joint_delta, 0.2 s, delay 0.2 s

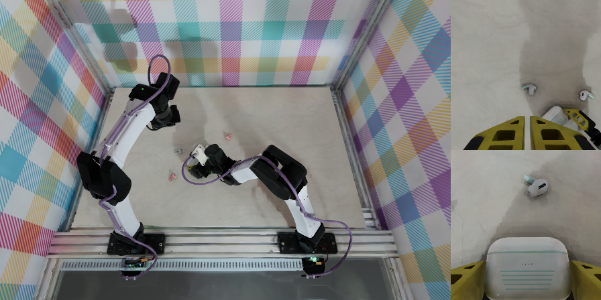R joints 50 123 60 29 -7 -3, 326 111 15, 44 71 -55, 84 -54 -1, 59. L joints -21 104 106 -73 -12 -31, 392 196 208, 36 9 -93, 23 -97 -1, 3. Camera -150 -24 942, 50 1 -87, 0 -100 -1

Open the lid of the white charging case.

R502499501494503498459 L500500500500500500499
